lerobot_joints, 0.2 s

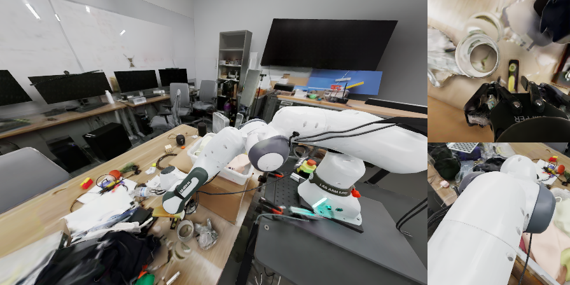R joints 26 83 1 -63 18 142 76, 598 341 19, -12 20 -97, 90 44 -2, 52. Camera 272 515 789, 39 -72 -58, -87 -49 2
{"j1.pos": 25.6, "j2.pos": 82.8, "j3.pos": 1.3, "j4.pos": -62.7, "j5.pos": 17.9, "j6.pos": 141.9, "j7.pos": 76.1, "grip.pos": 51}

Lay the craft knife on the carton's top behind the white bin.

{"j1.pos": 25.8, "j2.pos": 83.4, "j3.pos": 1.2, "j4.pos": -62.1, "j5.pos": 18.0, "j6.pos": 143.0, "j7.pos": 76.2, "grip.pos": 52}
